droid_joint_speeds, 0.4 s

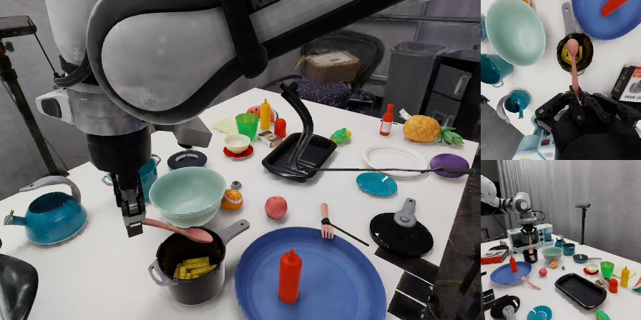R joints 29 49 9 -62 -6 116 -29, 650 449 171, 5 7 -100, -91 41 -2, 13. Camera 311 588 487, 56 -63 -53, -76 -65 -3

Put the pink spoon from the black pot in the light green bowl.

[-0.18, 0.06, 0.03, 0.07, -0.08, 0.14, -0.64, 1.00]
